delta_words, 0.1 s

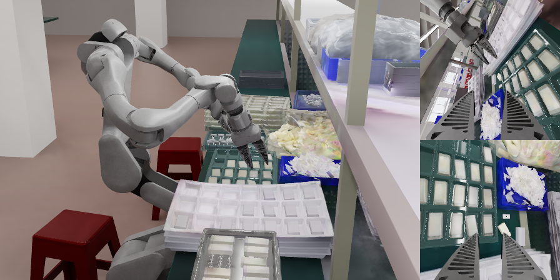R 177 686 1640, 38 89 24, 93 -36 -12, 48. L 112 630 1892, 51 32 -80, -43 90 8, 62. Camera 808, 0 34 94, 100 0 0

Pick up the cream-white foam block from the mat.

R right 81 up 1 away 5 tipnear 13 ccw 18 tipleft 8 close 5 L right 15 down 4 near 33 tipaway 10 cw 15 tipright 6 close 13
